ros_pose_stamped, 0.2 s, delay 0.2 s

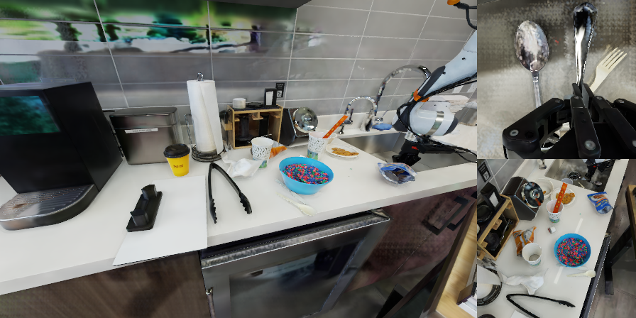R 339 -423 -100, -2 3 -100, 52 86 2, 9. Camera 186 667 370, 74 -47 -49, -54 -84 0
pose: {position: {x: 0.3392, y: -0.4233, z: -0.1000}, orientation: {x: -0.267, y: -0.963, z: -0.013, w: 0.015}}
gripper: {position: 0.0093}

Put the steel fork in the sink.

pose: {position: {x: 0.3389, y: -0.4433, z: -0.1450}, orientation: {x: -0.266, y: -0.964, z: -0.003, w: 0.005}}
gripper: {position: 0.0035}
